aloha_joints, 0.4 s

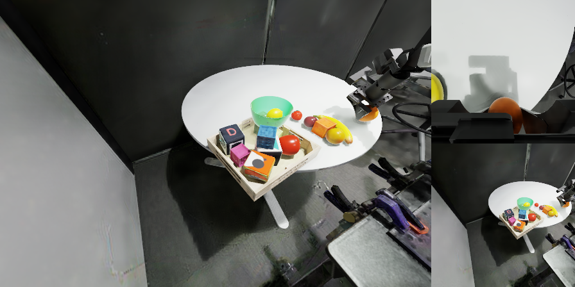R joints -28 142 111 -36 1 -32, 457 -272 33, 34 -21 -92, 2 -97 23, 66. Camera 203 514 470, 66 -23 -71, -41 -91 -8
[-0.486, 2.472, 1.942, -0.634, 0.024, -0.555, 0.90]

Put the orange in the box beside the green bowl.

[-0.439, 2.269, 1.897, -0.769, -0.026, -0.626, 0.70]
